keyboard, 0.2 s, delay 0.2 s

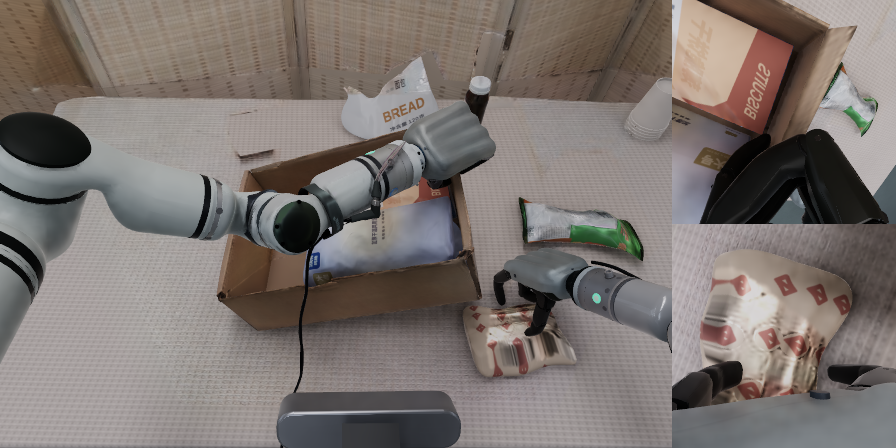R 263 691 321, -28 89 -37, -34 27 90, 60, tips -5 96 125, -16 142 142, -19 80 84, -35 83 78, -48 85 62. L 159 510 456, 34 94 2, 87 -32 37, 14, tips 24 98 112, 48 111 132, 34 80 72, 52 83 65, 65 78 56. Camera 713, -2 81 59, 100 3 0

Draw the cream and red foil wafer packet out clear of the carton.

R> d23 r1 s8 q4 x3 L> x14
